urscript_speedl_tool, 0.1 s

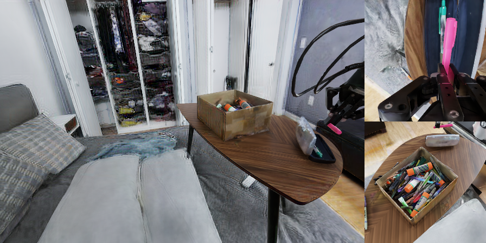R 422 227 476, -27 93 25, -86 -35 37, 10. Camera 315, -2 40 92, 100 4 0

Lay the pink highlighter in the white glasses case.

speedl(in_tool([0.007, -0.006, 0.035, 0.00, 0.00, 0.00]), a=5)
rq_move(254)
